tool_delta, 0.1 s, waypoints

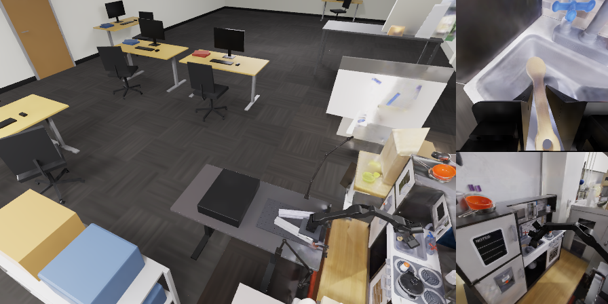R 1200 1493 928, 61 75 23, 23 11 -97, 18. Camera 1508, 0 64 77, 100 0 0

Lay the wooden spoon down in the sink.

R499501504501500499482
